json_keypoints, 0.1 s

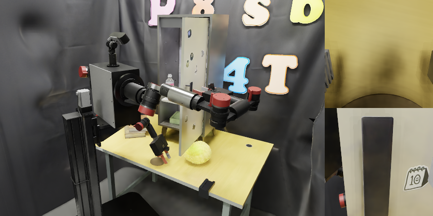R 325 -342 556, -15 99 7, 99 15 0, 69. L 288 -115 33, 28 -42 -86, -83 -56 0, 60. Camera -550 -1216 902, 55 76 -34, 81 -59 0
{"right": {"points": [343.5, -459.9, 547.9, 281.2, -348.4, 556.2, 369.1, -334.7, 555.9]}, "left": {"points": [254.4, -65.1, 137.0, 254.8, -137.6, 33.3, 321.4, -92.9, 33.4]}}

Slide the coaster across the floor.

{"right": {"points": [343.5, -460.0, 547.7, 280.7, -348.6, 556.0, 369.7, -334.8, 555.7]}, "left": {"points": [253.7, -65.0, 135.6, 254.4, -137.7, 32.1, 320.7, -92.9, 32.0]}}
